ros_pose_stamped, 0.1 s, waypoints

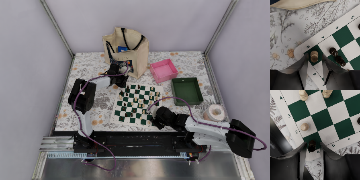R 125 -102 34, 34 55 -77, 85 -53 0, 28. L 427 113 33, 49 -43 -76, -67 -74 0, 28. Camera -175 6 964, 50 2 -86, 0 -100 -2
right_pose: {position: {x: 0.1255, y: -0.1021, z: 0.0338}, orientation: {x: -0.821, y: -0.457, z: -0.299, w: 0.166}}
right_gripper: {position: 0.0282}
left_pose: {position: {x: 0.4273, y: 0.1132, z: 0.0333}, orientation: {x: 0.875, y: -0.337, z: 0.325, w: 0.123}}
left_gripper: {position: 0.0277}

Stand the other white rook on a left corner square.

right_pose: {position: {x: 0.1260, y: -0.0999, z: 0.0335}, orientation: {x: -0.818, y: -0.459, z: -0.301, w: 0.171}}
right_gripper: {position: 0.0291}
left_pose: {position: {x: 0.4260, y: 0.1151, z: 0.0326}, orientation: {x: 0.877, y: -0.335, z: 0.322, w: 0.124}}
left_gripper: {position: 0.0289}
